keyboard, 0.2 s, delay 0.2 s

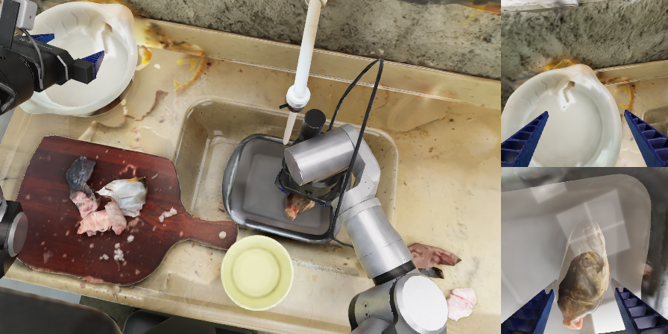R 127 914 174, 0 100 0, 94 0 -35, 74. L -317 654 407, 30 59 75, 94 -3 -35, 103. Camera 962, 1 97 26, 100 -1 0

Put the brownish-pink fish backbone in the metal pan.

R> d19 r44 s13 e7
